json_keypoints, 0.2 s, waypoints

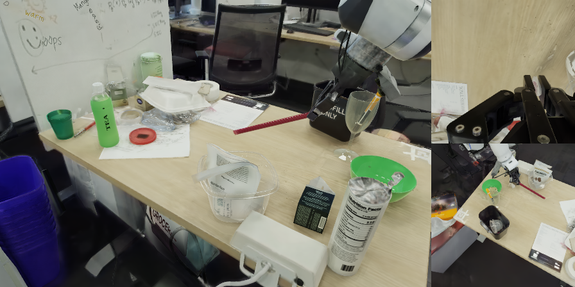R 609 -122 191, 39 21 -90, -47 88 1, 12. Camera 255 512 522, 64 -55 -53, -64 -77 2
{"arm": {"points": [563.1, -147.8, 298.7, 616.9, -136.3, 190.9, 601.9, -108.4, 191.1]}}

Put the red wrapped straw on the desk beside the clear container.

{"arm": {"points": [576.3, -120.3, 275.9, 629.8, -107.8, 168.1, 613.8, -80.2, 168.0]}}
